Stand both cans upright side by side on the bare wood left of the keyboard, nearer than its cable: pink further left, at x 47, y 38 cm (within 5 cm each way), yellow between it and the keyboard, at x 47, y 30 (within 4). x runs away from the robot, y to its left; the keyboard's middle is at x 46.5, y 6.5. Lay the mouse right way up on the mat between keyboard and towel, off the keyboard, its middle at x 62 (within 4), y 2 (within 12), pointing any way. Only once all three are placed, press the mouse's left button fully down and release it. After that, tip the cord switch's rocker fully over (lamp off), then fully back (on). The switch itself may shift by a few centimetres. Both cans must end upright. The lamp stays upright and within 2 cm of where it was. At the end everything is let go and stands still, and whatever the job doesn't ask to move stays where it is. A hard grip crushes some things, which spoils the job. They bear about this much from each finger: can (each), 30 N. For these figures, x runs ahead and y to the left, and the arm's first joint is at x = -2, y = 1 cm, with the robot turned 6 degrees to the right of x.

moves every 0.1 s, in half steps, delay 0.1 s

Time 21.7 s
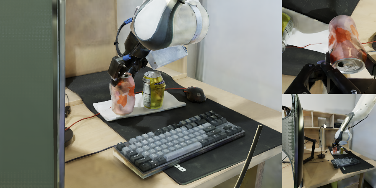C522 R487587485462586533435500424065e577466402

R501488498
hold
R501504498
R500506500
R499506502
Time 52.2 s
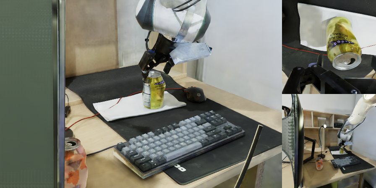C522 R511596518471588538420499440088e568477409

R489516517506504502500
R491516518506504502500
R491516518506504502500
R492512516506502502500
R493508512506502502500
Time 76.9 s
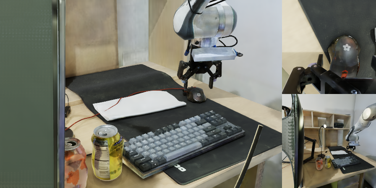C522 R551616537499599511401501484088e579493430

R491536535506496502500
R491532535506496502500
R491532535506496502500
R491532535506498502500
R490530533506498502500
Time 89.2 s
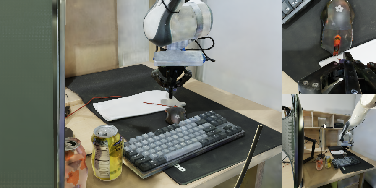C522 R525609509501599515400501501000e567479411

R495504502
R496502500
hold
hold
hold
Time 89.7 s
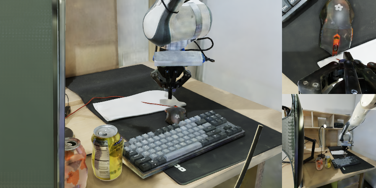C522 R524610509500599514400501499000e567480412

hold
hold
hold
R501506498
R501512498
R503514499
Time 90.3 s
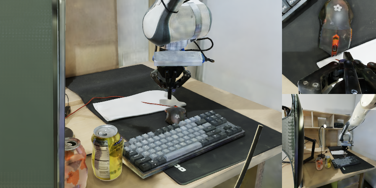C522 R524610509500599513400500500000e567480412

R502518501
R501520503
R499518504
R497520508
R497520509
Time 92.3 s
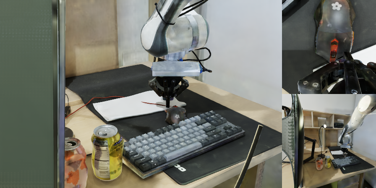C522 R523618510499599513400499500000e565485415

R511542493
R511542493
R514540492
R514540492
R514540492
R514540492
R507514494
R500488496
R484468498502500501538
R468448499501500503538
R448444498504500508535
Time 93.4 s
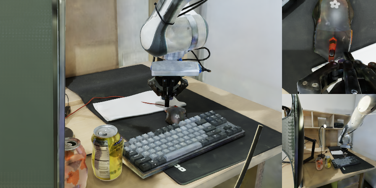C522 R521616511499599514400499499012e565485415

R434446495505502510526
R422460493505502515516
R414472492507504515506
R410482495508504518500
R408486502512506519500
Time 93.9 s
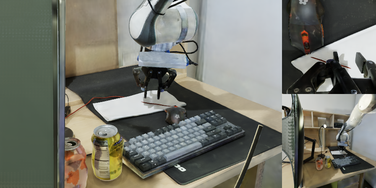C522 R507609510490598516401490497037e564485413

R405492508512506519500
R406496512515506518500
R403500514515506518500
R403500515515506518500
R401500515514506520500
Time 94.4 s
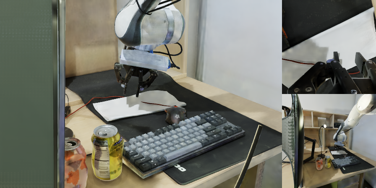C522 R490607510479596521402479496037e561488413

R401500515514506520500
R401498515514506520500
R400498517514506520500
R398500516514506520500
R398500516514506520500
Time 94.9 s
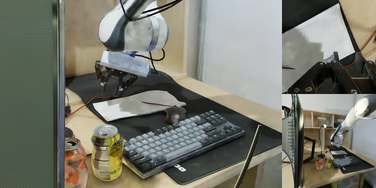C522 R473606510468591526405469495037e557494414

R399508514513506517500
R399514514512504515500
R425512513509504510500
R431518515508504507500
R437520515506506507500
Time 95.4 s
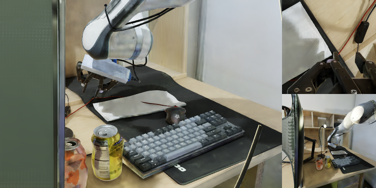C522 R458608510462588529408462494037e553503415

R439520516507506505500
R453518512506504502500
R460518511504504500500
R465516508
R469512510
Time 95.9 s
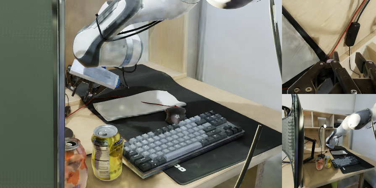C522 R450611511460587530409460495037e550511415

R471512509
R474510507505504498500
R479510505505504498500
R481510506505502498500
R480510503503502497500
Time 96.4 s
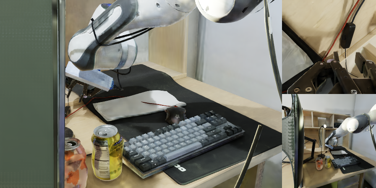C522 R446612512459586530409459495037e549516415

R483508505503502497500
R487506506504504495500
R492504505506504496500
R494504504506504496500
R497504503506502496500
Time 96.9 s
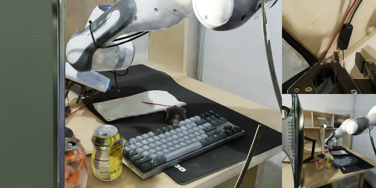C522 R444613512459586530409459495037e548518415

R497502503506502496500
hold
hold
hold
hold
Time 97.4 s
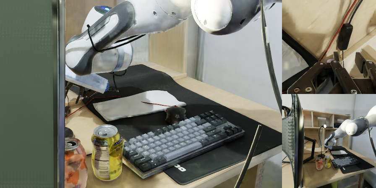C522 R444613512461586532408461495037e547519414

hold
hold
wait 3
R492510497
R486520497
R486522497
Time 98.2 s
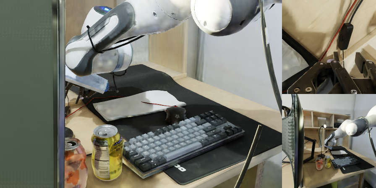C522 R444613512461586532408461495037e547521414

R482526496
R482524496
R484518496
R488514498
R492510499
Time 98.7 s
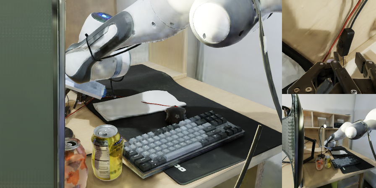C522 R442617512461586533408460495037e547525414

R496510499
R498510499
R500510500
R500510500
R500508500
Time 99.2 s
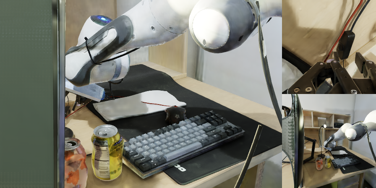C522 R441619512461586533408460495037e546527415

R500508500
R500508500
R500508500
R502506501
R502506501
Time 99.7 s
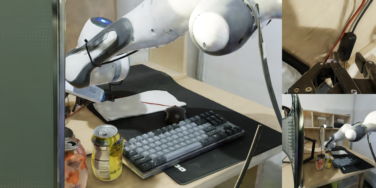C522 R441620512461586533408460495037e546528415

R502504501
hold
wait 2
R502502501498500499463
R500502500498500499463
R500500500498500499465
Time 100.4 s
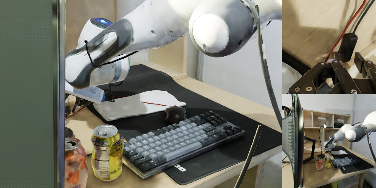C522 R441621512461586532408461495024e546529415

R499500502500500500476
R502502501500500500481
R502502501500500500481
R502502501500500500481
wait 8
R500498500500500500514
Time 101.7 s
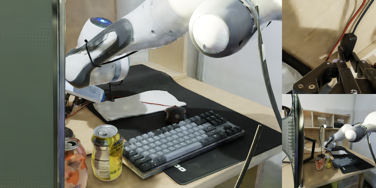C522 R441621512461586532408461495019e547529415

R500494500500500500512
R500490500500500500512
R498486499
R497486484492496499500
R496486471485494499500
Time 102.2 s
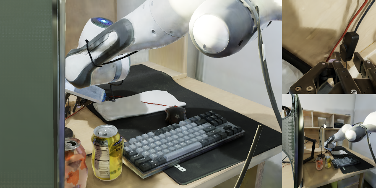C522 R442621512462587532408461496032e547529415

R495486468483492500500
R494484464483490500500
R495484462483490500500
R493484461483488500500
R492486465485490501500
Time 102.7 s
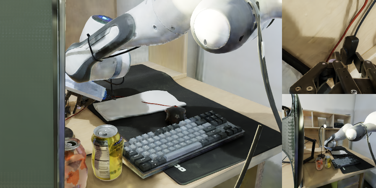C522 R442621510462589525408461497032e548528416

R491488471489492502500
R489490477491494501500
R491492479493494502500
R489494479493494502500
R490494481495494502500
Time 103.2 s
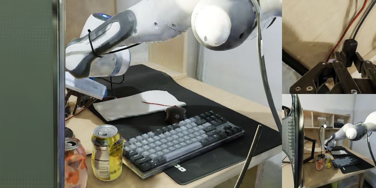C522 R442621509462590522408462497032e548528417

R490496481495494502500
R490498481495494502500
R490500481495494502500
R490500481495494502500
R490500481495494502500
R490500481495494502500
R490500481495494502500
R489500483495496502500
R492500486
R494500487
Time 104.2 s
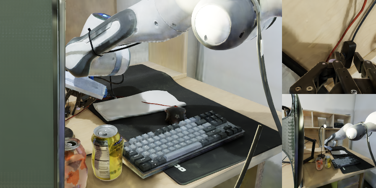C522 R442621507461590520408461496032e549528417

R495500492
R498500495
R500500496
hold
hold
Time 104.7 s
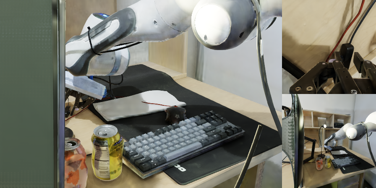C522 R441621506460590518408460496032e548528417

R501500498500500500468
R501500498500500500468
R500500500503500499472
R501498503503500499477
R501498503503500499477
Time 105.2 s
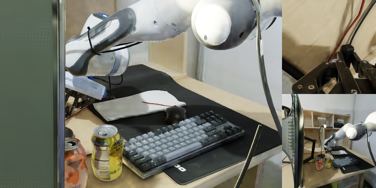C522 R441622506460590518408460496022e548528417

R501498503503500499478
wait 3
R503498503
R503498503
R503498503
R503500503
R503500503
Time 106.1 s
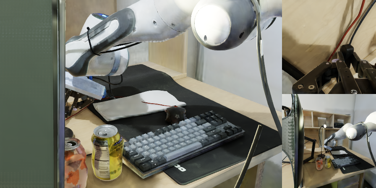C522 R441622506460590518408461495022e548528417

R503500503
R503500503
R503500503
hold
hold
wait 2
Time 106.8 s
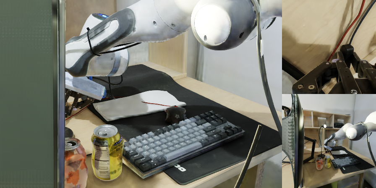C522 R441621506460590519408460495022e548528417

hold
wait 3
R503496499500500500514
R503492499500500500506
R501490498500500500506
R499486497
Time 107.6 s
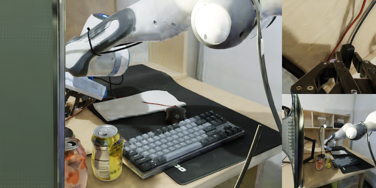C522 R442621507461590519408461495027e548526417

R506468496497500501510
R514450497497500501510
R526426503499500502540
R533408510499498502540
R531414507497496501540
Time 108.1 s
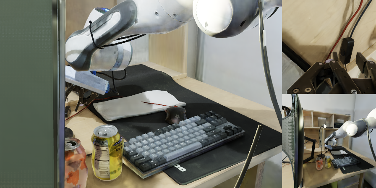C522 R445615509461590520408461497050e549520417

R526428503497496501538
R514454492496494500528
R504476484496494500519
R494490481496494500510
R490494481496494500500
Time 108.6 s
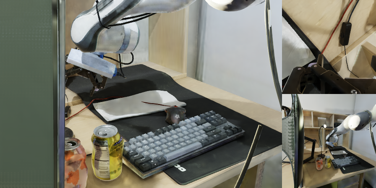C522 R450607511462590521408461497088e552511417

R487494484497494503500
R484490486497494503500
R486490486497494503500
R490490492
R495494496
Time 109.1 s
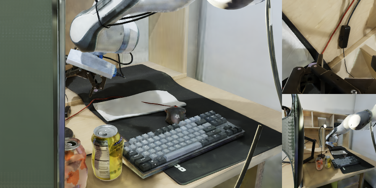C522 R448606509461590520408461495088e552510417

hold
hold
hold
hold
hold
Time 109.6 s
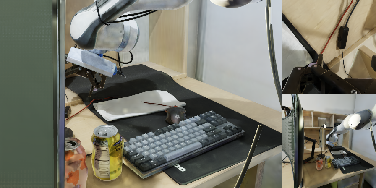C522 R448606509460590518408461495088e552510417

hold
hold
hold
hold
hold
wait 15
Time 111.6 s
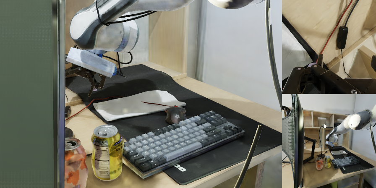C522 R448606509460590518408460495088e552510417

hold
hold
hold
hold
hold
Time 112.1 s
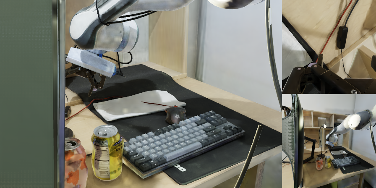C522 R448606509460590518408460495088e552510417

done
